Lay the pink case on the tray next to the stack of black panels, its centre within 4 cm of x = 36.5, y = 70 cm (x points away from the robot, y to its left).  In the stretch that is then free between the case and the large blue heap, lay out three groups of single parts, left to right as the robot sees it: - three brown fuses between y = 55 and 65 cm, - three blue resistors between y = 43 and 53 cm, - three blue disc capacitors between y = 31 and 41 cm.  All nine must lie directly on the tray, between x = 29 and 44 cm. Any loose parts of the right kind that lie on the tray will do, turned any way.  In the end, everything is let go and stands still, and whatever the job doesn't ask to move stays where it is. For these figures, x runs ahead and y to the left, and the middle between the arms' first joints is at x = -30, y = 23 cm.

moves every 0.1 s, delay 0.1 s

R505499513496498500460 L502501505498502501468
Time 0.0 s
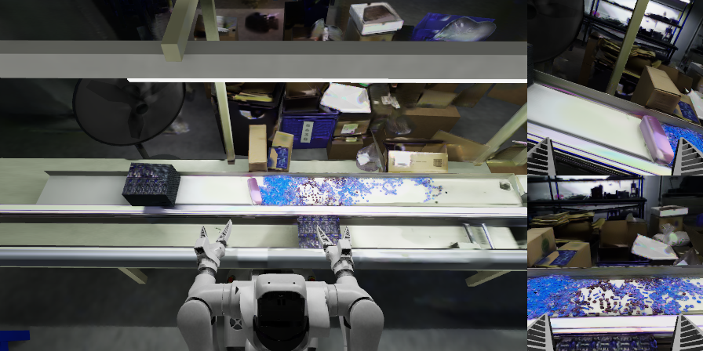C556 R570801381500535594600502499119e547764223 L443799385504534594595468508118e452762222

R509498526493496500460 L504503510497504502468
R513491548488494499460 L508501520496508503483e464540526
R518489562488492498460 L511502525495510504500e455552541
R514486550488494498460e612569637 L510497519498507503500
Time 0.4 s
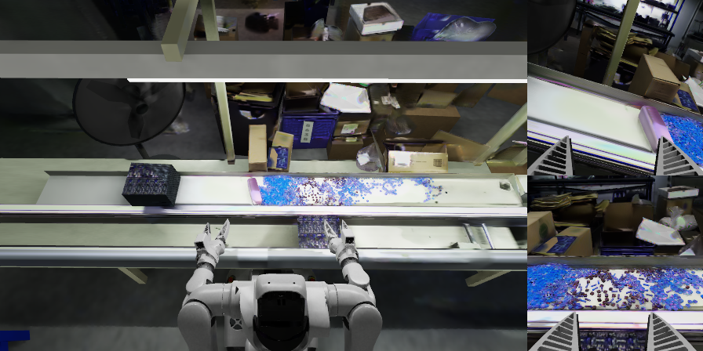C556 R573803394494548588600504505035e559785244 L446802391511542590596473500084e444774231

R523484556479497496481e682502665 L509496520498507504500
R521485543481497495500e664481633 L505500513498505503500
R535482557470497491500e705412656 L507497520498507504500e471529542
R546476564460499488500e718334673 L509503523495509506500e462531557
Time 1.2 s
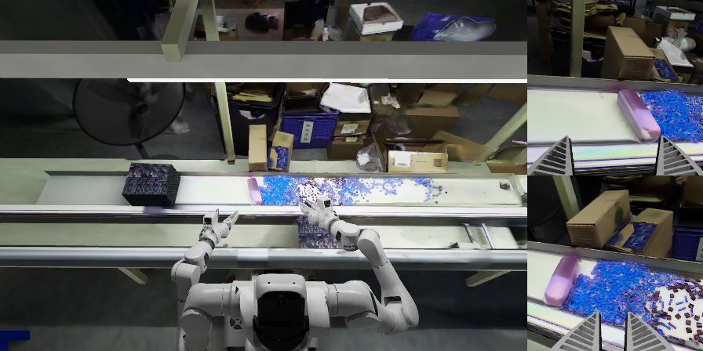C556 R533803414459565564589515543024e611777302 L454804407525554581597487479084e417791266

R701474550454544471500e568284593 L495499509500502504500
R710471548462548474500e550313560 L498499502e483489499
R706467545468550478500e537341536 Le482487496
R694463544471549481500e523362529 L507508517496501505500
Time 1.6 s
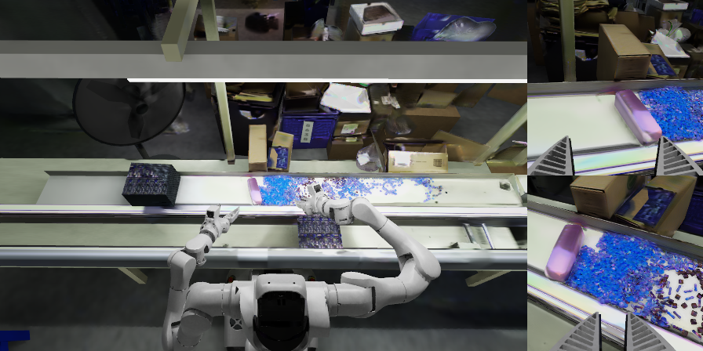C556 R544806418473582551592507537024e623752323 L455805409525555579597489478084e406787280

R674459541474546485500e512376527 L519513534492502510500
R650457535479541489500e508395518 L525512551488495510500
R628456529485536491500e506410510 L514506538490493508500e400344612
R606455524490530493500e506425502 L498524543483486508500e425302635
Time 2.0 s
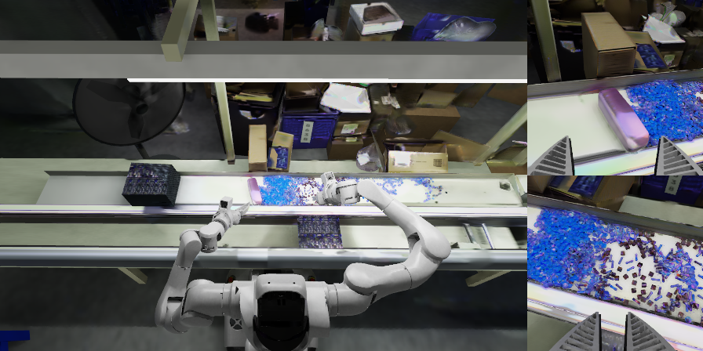C556 R564806423488591541598504519024e626735329 L473804419529559575595492470084e397778301

R582457519495523495500e505440497 L477532533482483510500e456304626
R555461517500515497500e504456495 L441532533484476512500e478310606
R527466517503508499500e502472496 L409530534486468514500e492316586
R505479512504502500500 L406533551480456514500e551285616
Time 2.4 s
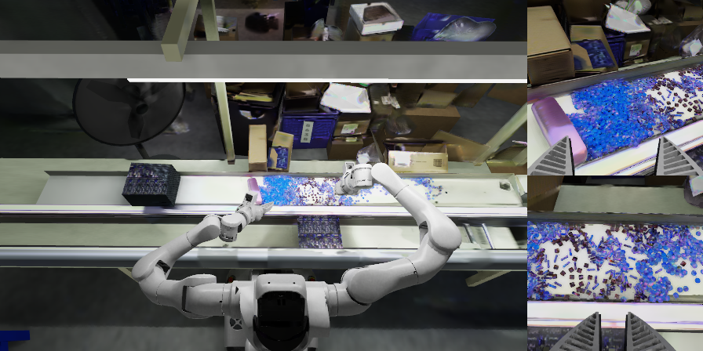C556 R585797426500593537600500499024e627721329 L497807418536565566591492458084e389752331

R498492505 L413535567474446514500e600286624
L406535580472440517500e618303613
Re500488499 L389535596472435523500e630318597
Re500486499 L370530605476435528500e625335574
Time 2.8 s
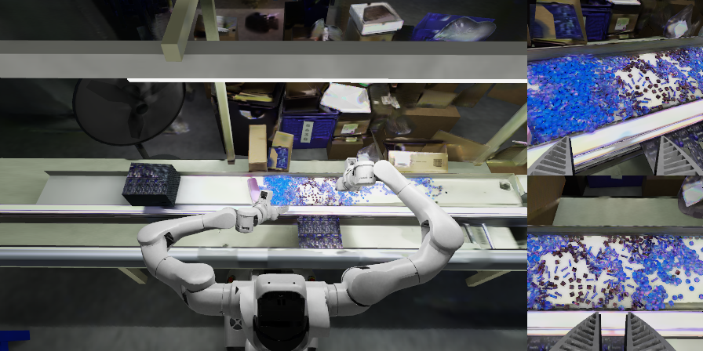C556 R585797426500593537600500499024e627718329 L518817413539579547591474469084e405725355

R499489508 L358520614483437531500e617358552
R500497503 L352506618492443532500e594389530
R501503498 L365487613500453528500e568424513
R501502499 L420469579506472515500e534463502
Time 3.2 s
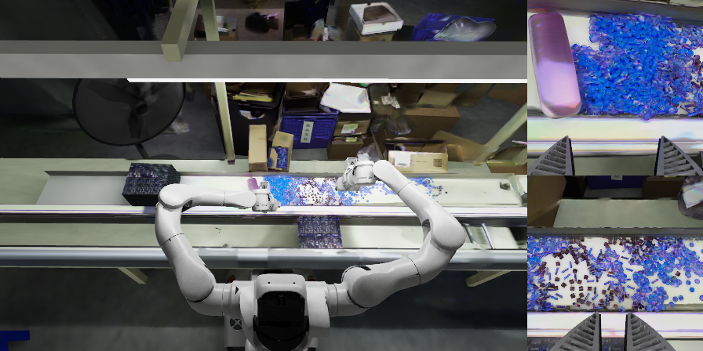C556 R585795427500592538600500499024e627716328 L488823436497590544599497513084e423703367

L476486523503490503500
L490501499499496500500
L490502498499496500500
L490502498499496500500
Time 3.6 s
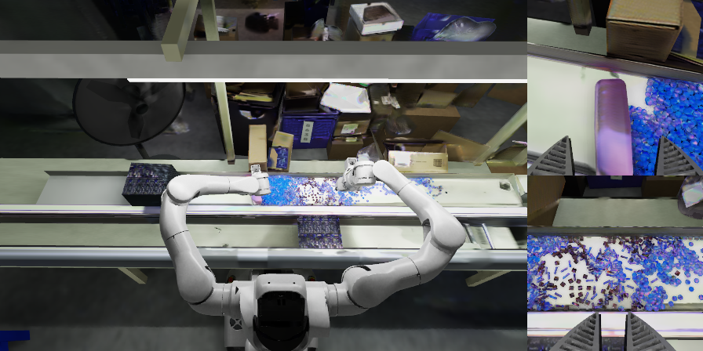C556 R585795427500592539600500499024e627716328 L484819443492588547598499518084e430696367

L490502498498496500500
L492502498498497500500
L495501500
L497501499
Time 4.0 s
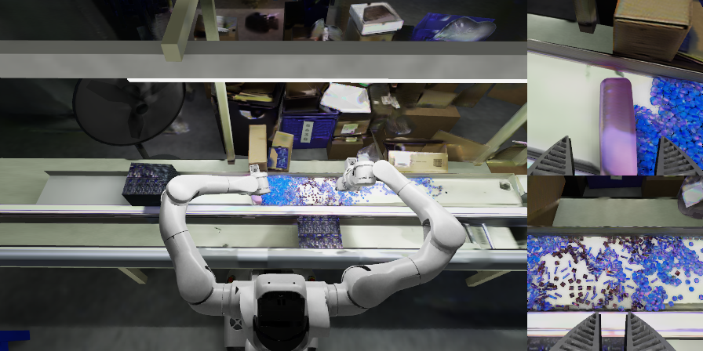C556 R585795427500592538600500499024e627716328 L483820442491589546598499521084e430696367

L498501499
hold
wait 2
L500509506
L500518513
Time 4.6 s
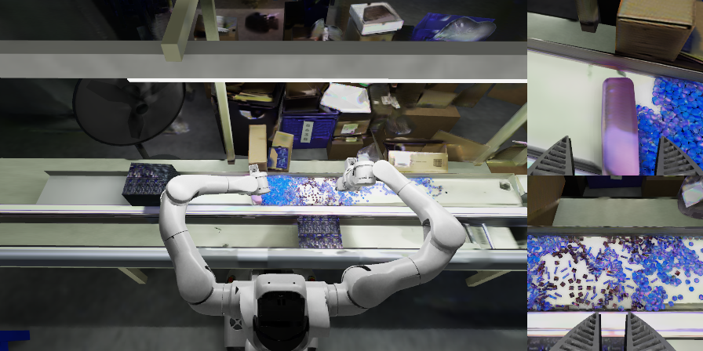C556 R585795427500592538600500499024e627716328 L481820443490589545598500522084e431697368

L502531516
L502538517e523521510
L501539512e522521509
L502533508
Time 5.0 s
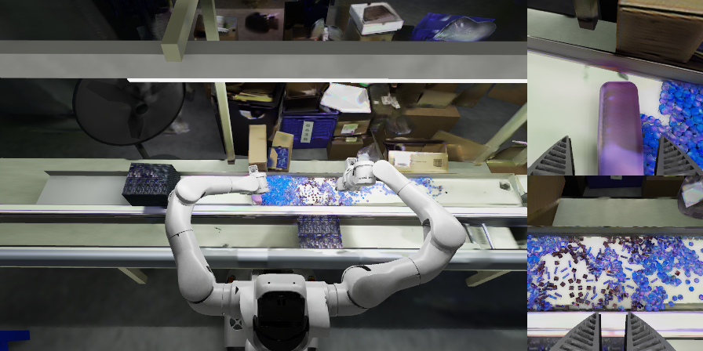C556 R585795427500592538600500499024e627716328 L481833450490589545597500522084e436704370

L502526504
L502520503
L502511501501501501460
L502505500501501501460
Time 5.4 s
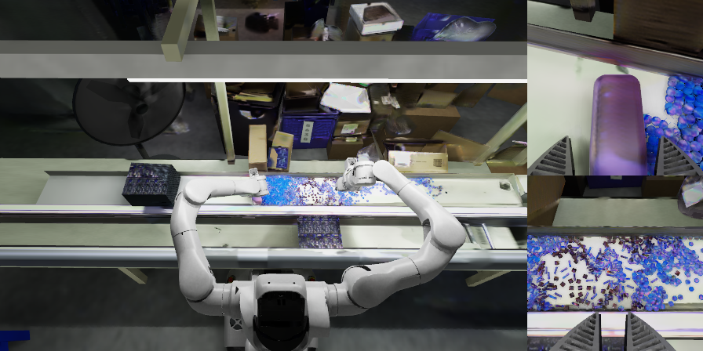C556 R585795427500592538600500499024e627716328 L481841451490589545598500522067e439708372

L502501500500500500460
L501501500500500500460
L501501500500500500460
L501501499500500500460
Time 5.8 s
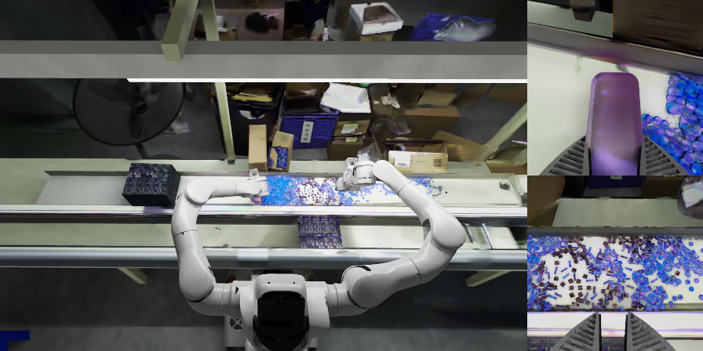C556 R585795427500592538600500499024e627716328 L481841452490588545598500522048e439709372

L501496500
L500491500
L497483500
L494476502
L496482503
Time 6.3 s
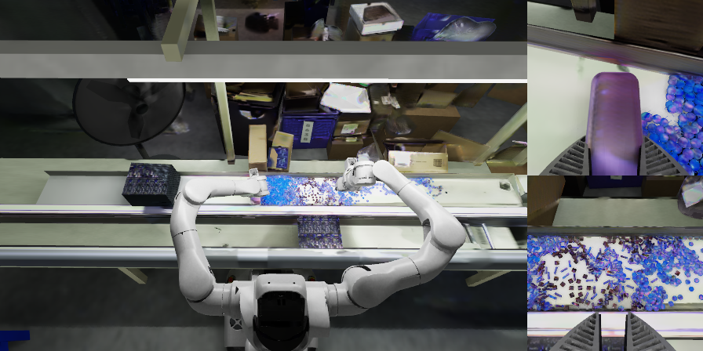C556 R585795427500592538600500499024e627716328 L480837451489589545598501522048e438707372

L499491502
L500496501
L500497501
L500497501
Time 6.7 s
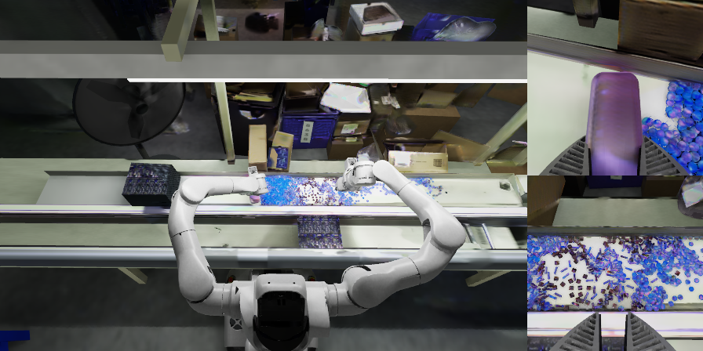C556 R585795427500592538600500499024e627716328 L480835451489589545598500522048e437705371

L500497501
L500498501
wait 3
L487500501500501500490
L473500501500502500490
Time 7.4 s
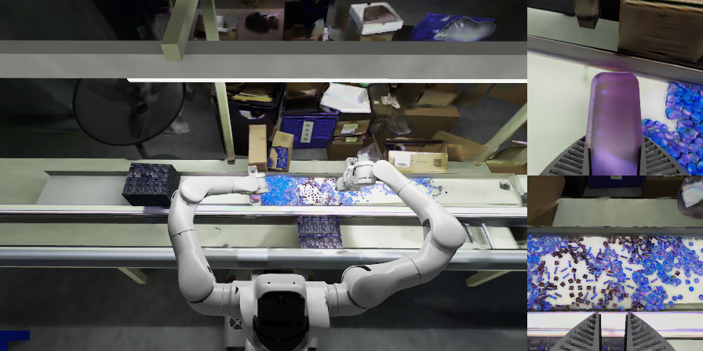C556 R585795427500592538600500499024e627716328 L477834451490589545598500521048e433704370

L451500503500503500490
L438499505500504500490
L429498506501504500490
L429497506501504499490
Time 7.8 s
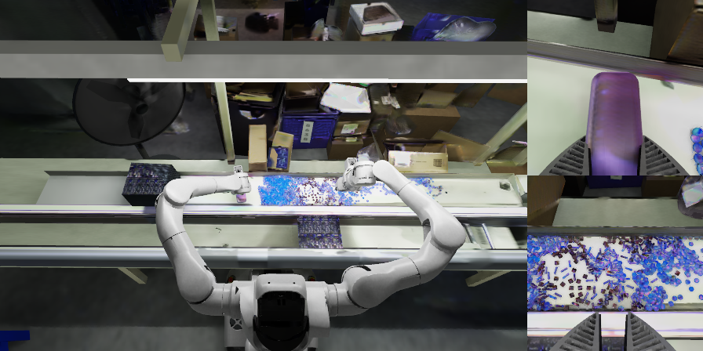C556 R585795427500592538600500499024e627716328 L453835453493589546599501515048e420701365

L429497504500503499490
L426496505500503500490e459504476
L426497506501503500490e462508476
L424503502500502500490
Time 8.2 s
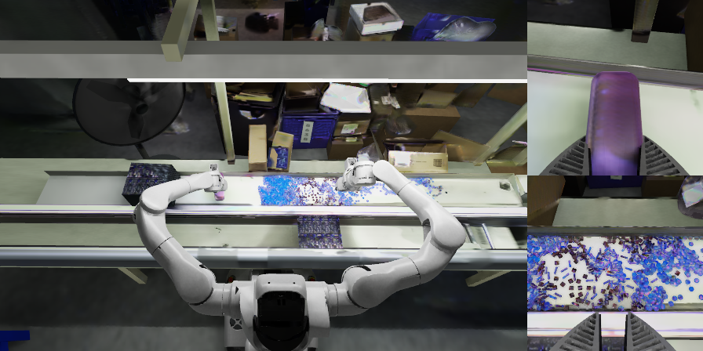C556 R585795427500592538600500499024e627716328 L425834456496588547600500509048e406701357

L425505500499503500490
L429500504500503500490
L439506503500502500490e488513492
L451513502500502500490e492517497
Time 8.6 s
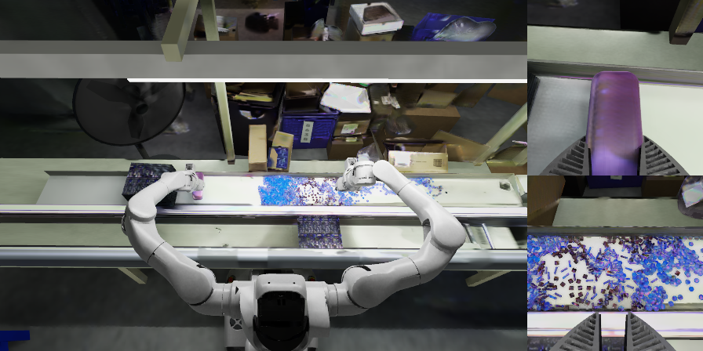C556 R585795427500592538600500499024e627716328 L400834459498588548600500504048e400704354

L470523495
L485524494
L497515497499501500525
L499507499500501500525
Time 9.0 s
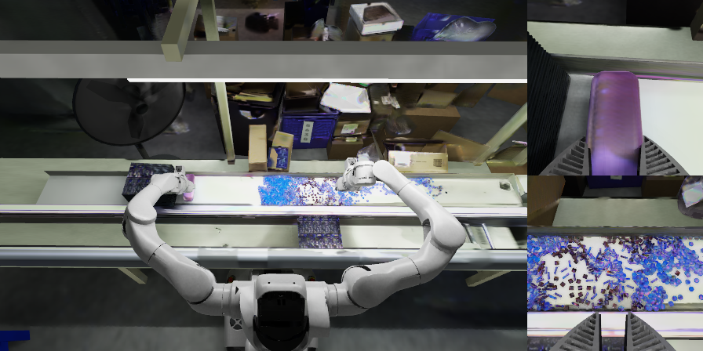C556 R585795427500592538600500499024e627716328 L394840457498589546600500504057e399708354

L500502500500500501524
L500502500500500501506
L500502499
L501502499
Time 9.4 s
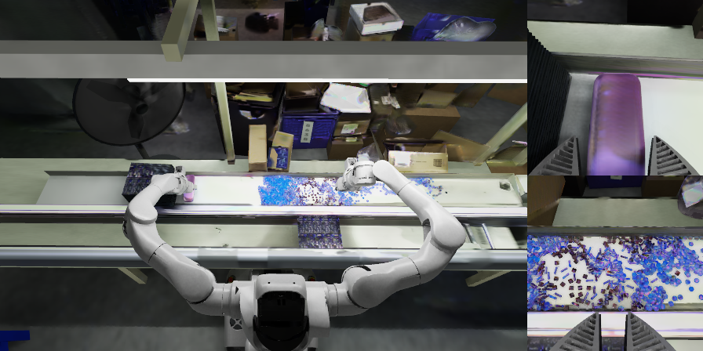C556 R585795427500592538600500499024e627716328 L393840458498588547600500504070e399709354

L501502499
hold
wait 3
Re499485499
Re498474498
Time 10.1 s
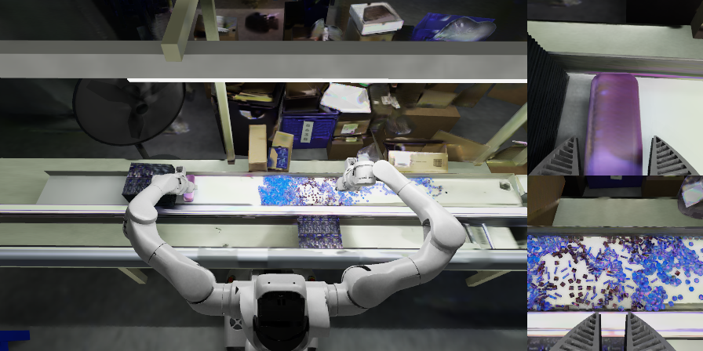C556 R585799425500593536600500499024e627714328 L394841457498588547600500504070e399709354

R499488507
R500491506
R499497502
R500502498
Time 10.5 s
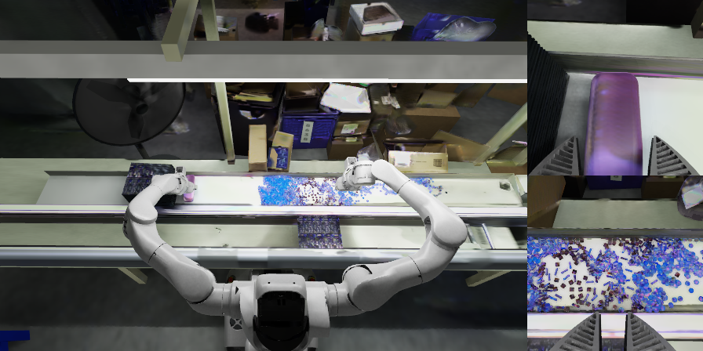C556 R585796427500592538600500499024e626710328 L394841457498588547600500504070e399709354

hold
R499498502
hold
hold
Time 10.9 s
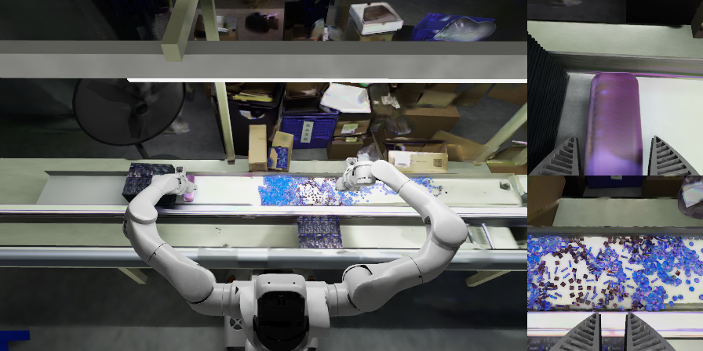C556 R584795427500592538600500499024e626710328 L394841457498588547600500504070e399709354

hold
hold
R495510504 L500487496
R489520508 L500473492
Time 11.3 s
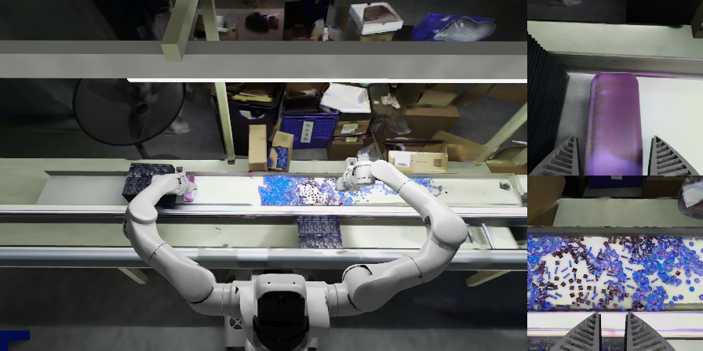C556 R584796428500592539600500499024e626710329 L394840456498589546600501504070e398707351

R480537511500501500500 L499451485500499499500
R474548515 L497438478501498499500
R469556516501501500500e482505530 L494435470502495499500e465481443
R467558517e479508533 L491438463502492499500e466492437
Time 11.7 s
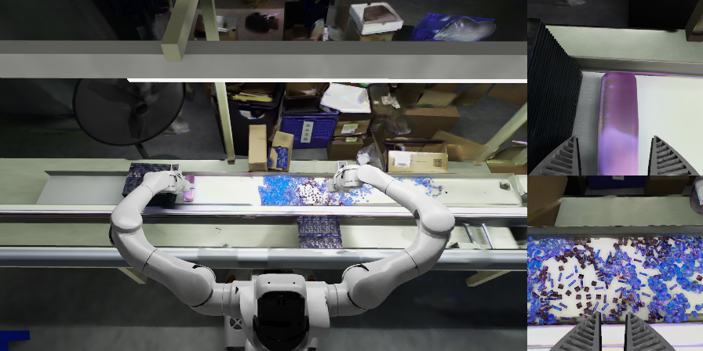C556 R573815436501591541600501497024e620713339 L391818444494589546600502509070e388700336

R469556517501500500500 L491451463501491498500
R470556517501500500500 L494458468501492498500
R476550513 L496471477501495499500
R481543510 L498480485501497499500
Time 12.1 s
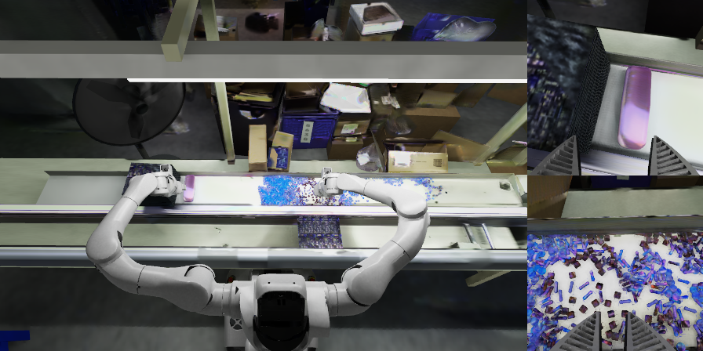C556 R564834443501591542600500496024e613718349 L387805433490589545598501518070e380700320

R489531507 L500490492
R494522505500500500500 L502495498
R497511503 L502498500
R498505500 L502498500
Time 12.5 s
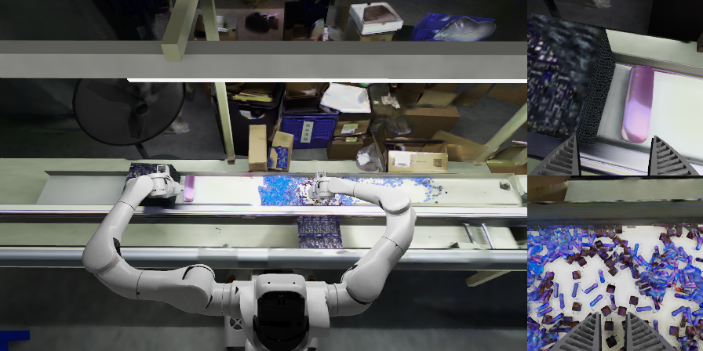C556 R562842445501591542600500496024e609723353 L387803431490588546598501519070e379701317

L502498500
L502498500
hold
hold
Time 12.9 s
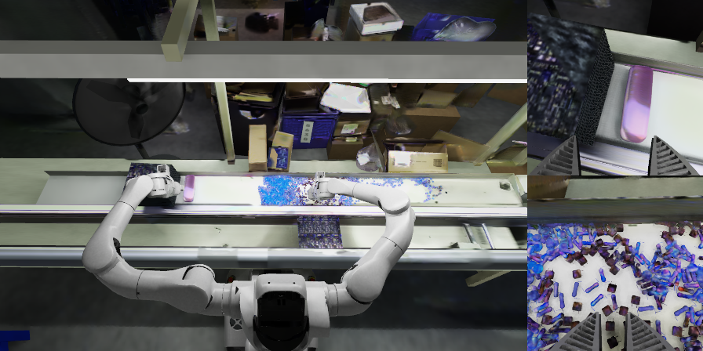C556 R562842446501590543600500496021e608723353 L388803431491589545598500519070e379701317

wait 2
R499502501500501500489
R498504501500501500489
R498505500500500500496
R499505499
R500504500
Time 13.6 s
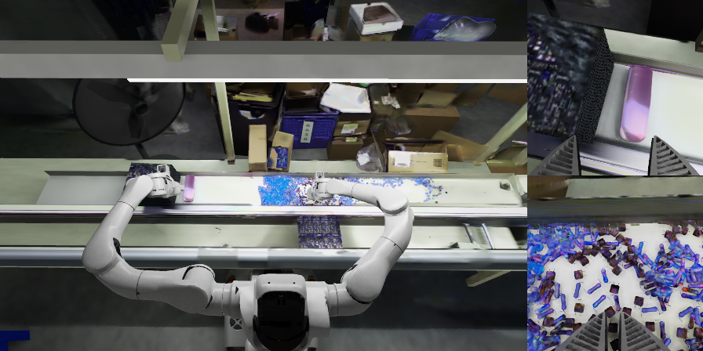C556 R561843446501590543600501496012e608724354 L388803431491589545598500519070e379701317

R501504500
R501503500
R500503499
R500502500
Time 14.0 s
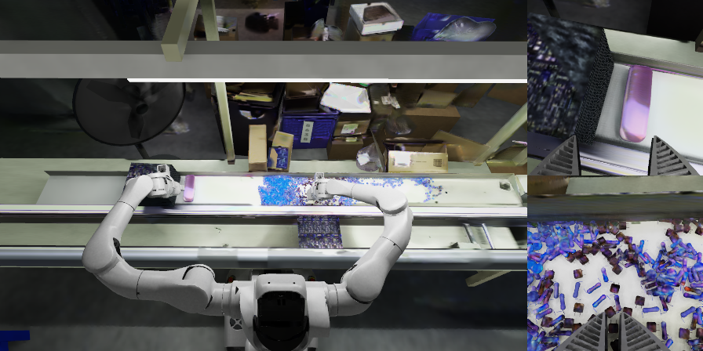C556 R561844446501590543600501496012e608725354 L388803431491589545598500519070e379701317

hold
hold
hold
hold
R501501499
R501502499
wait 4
R500501499500500499495
R500501499500500499495
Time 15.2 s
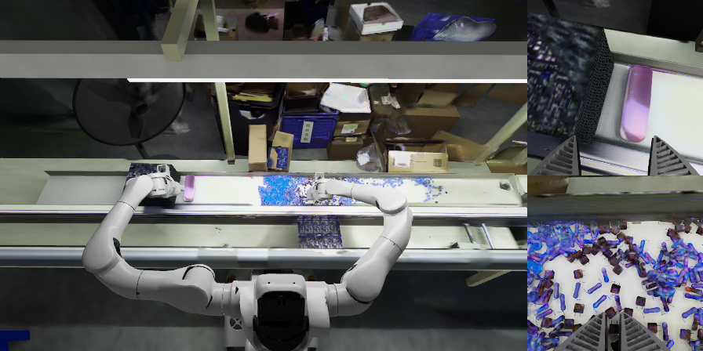C556 R561845446502590543600500496009e608725354 L388803431491589545598500519070e379701317

hold
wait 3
R500498500
R500495499
R501489499
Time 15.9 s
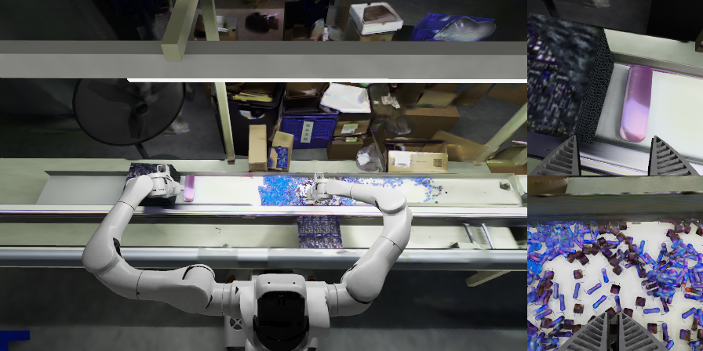C556 R561844446502590543600500496008e608724354 L388803431491589545598500519070e379701317

R501483499
R501488499
R500495500
hold
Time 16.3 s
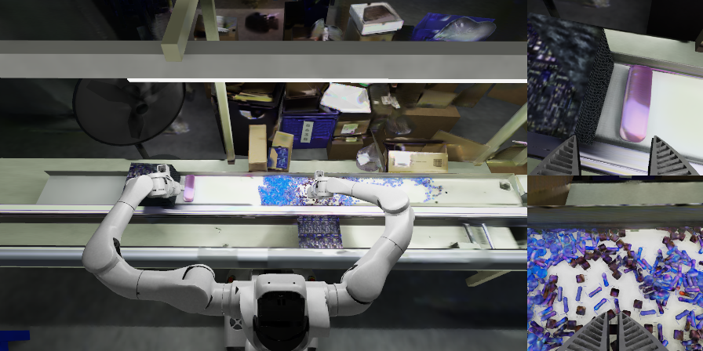C556 R561840446502590543600500496008e608723354 L388803431491589545598500519070e379701317

hold
hold
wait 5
R495491500
R489482500501498500500
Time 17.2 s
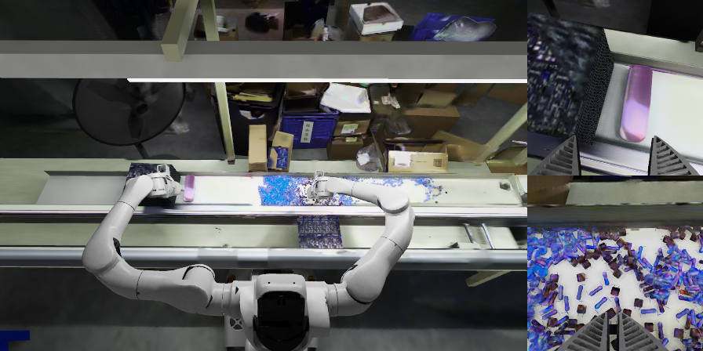C556 R561839446502590543600500496008e608722354 L388803431491589545598500519070e379701317

R467483500504494501500
R451489500505491501500
R439495501507489500500
R435500500507488500500
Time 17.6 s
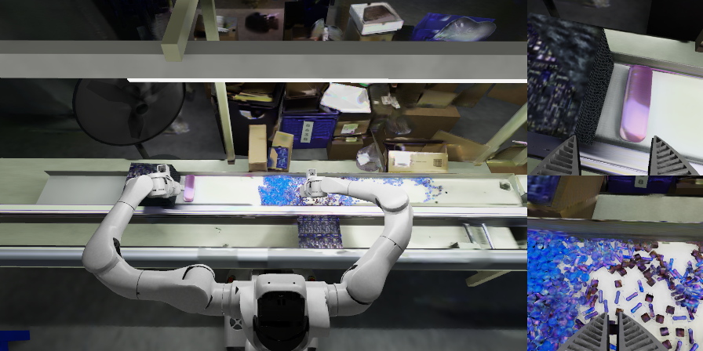C556 R544833447497587549600500506008e604721357 L388803431491589545598500519070e379701317

R432504498506488501500
R434503499507488501500
R433503498507488502500
R432504497506488502500
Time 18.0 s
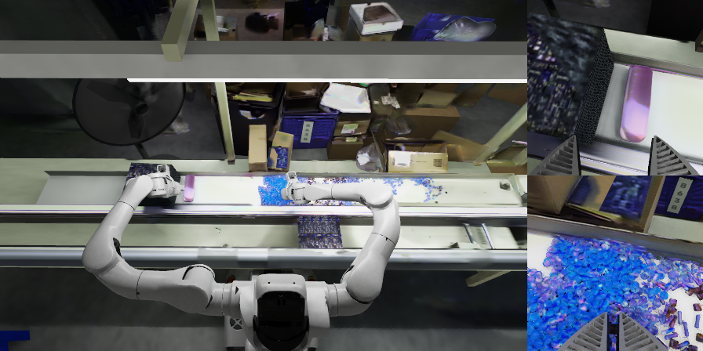C556 R515833448486582556597500524008e593725363 L388803431491589545598500519070e379701317

R432504497506488502500
R432503498507488502500
R432502498507488503500
R431502497506487504500
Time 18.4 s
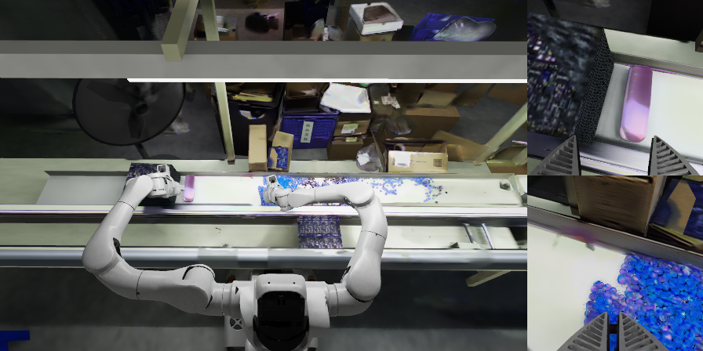C556 R492834448476576560593499538008e582729367 L388803431491589545598500519070e379701317

R431503497506488504500
R432502498506488503500
R431502496506488504500
R431502496506488504500
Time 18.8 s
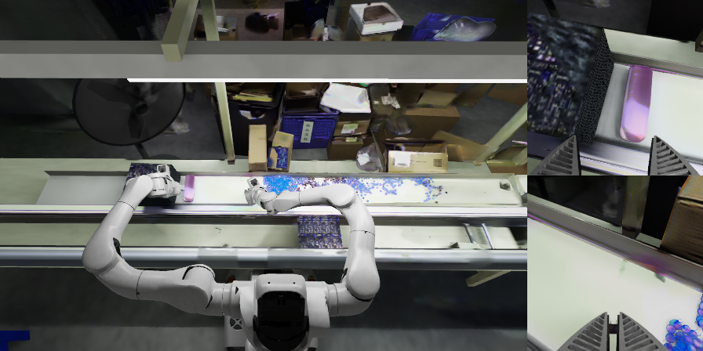C556 R463834449461569561584499554008e567736369 L388803431491589545598500519070e379701317

R432503496505488504500
R431502496505488505500
R432505495505488505500
R433508495505488504500
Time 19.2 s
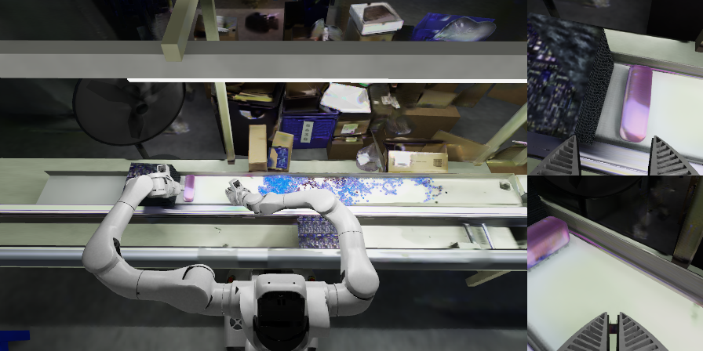C556 R440833450449562560576500565008e554743367 L388803431491589545598500519070e379701317

R445515494504490503500
R456522493502492503500
R475525493501495501500
R489523493
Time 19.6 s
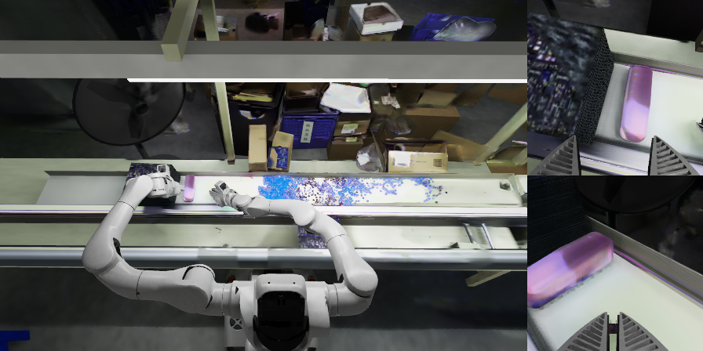C556 R422840450440557556569500573008e540754360 L388803431491589545598500519070e379701317

R496515494500498500516
R498507496500499500516e498509494
R499503498500499500510
R501505498
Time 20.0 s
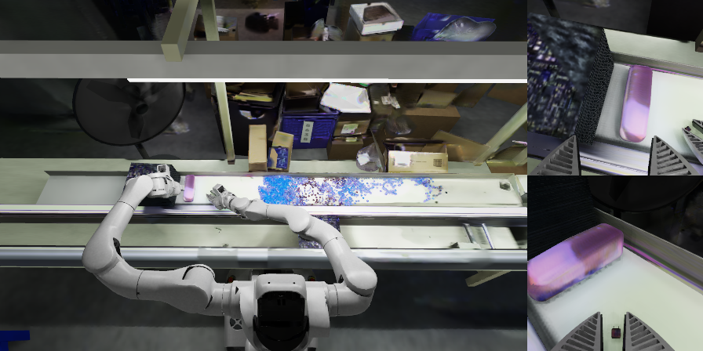C556 R421842449439557556568500574022e538758357 L388803431491589545598500519070e379701317

R501504498
R500502498
R500501498
hold
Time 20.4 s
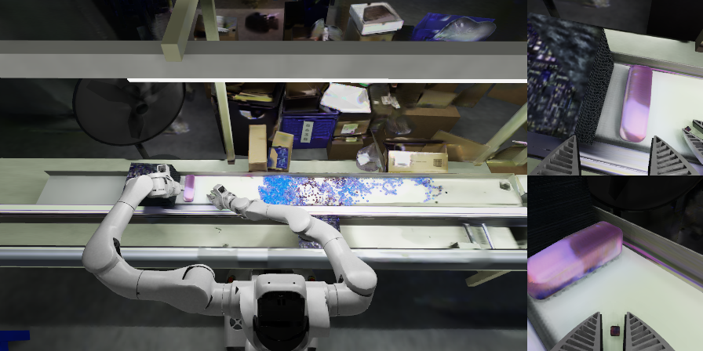C556 R421842449439557555568500574022e538758357 L388803431491589545598500519070e379701317

hold
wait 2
R502488501
R504477500500501499500
R521471502498502497500
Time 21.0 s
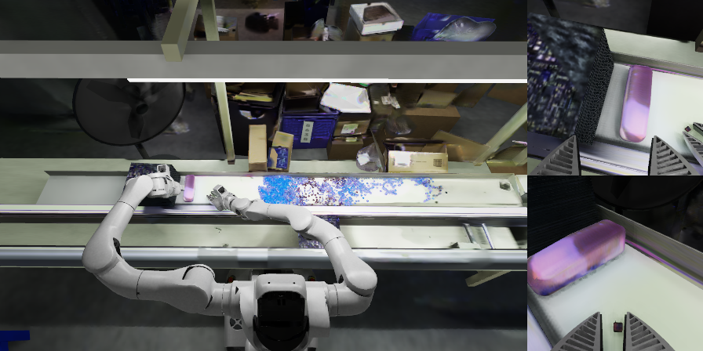C556 R422839448440557556568500574022e542754360 L388803431491589545598500519070e379701317

R538473502496503496500
R558481504494505494500
R568489504493506492500
R572495503492506492500
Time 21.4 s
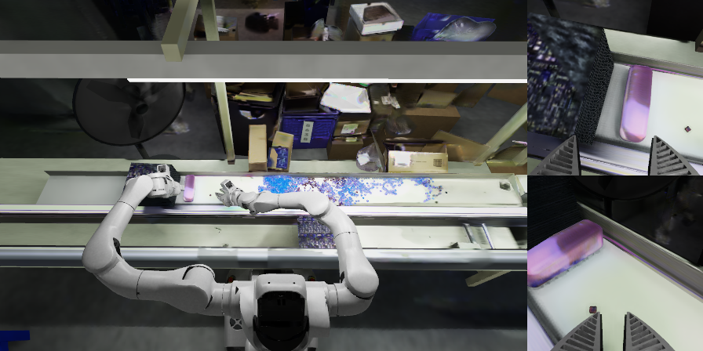C556 R445833447449568553572500569022e558739368 L388803431491589545598500519070e379701317

R571495502492506492500
R572497502492506492500
R572498502492506492500e539478500
R572498501492506493500e536481497
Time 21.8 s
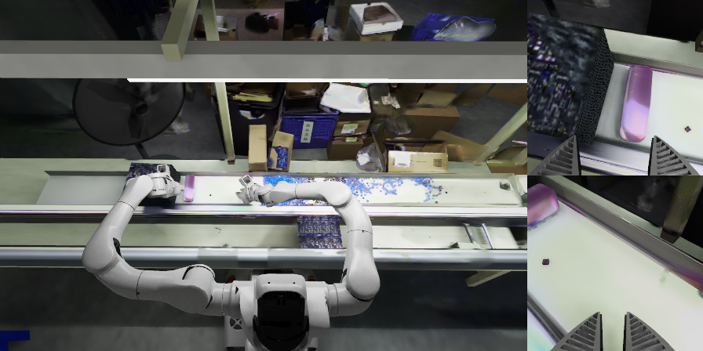C556 R473833446461579547577500564022e573729369 L388803431491589545598500519070e379701317

R572498500491506493500
R572498500491506493500
R571497500491506493500
R570497499491506494500
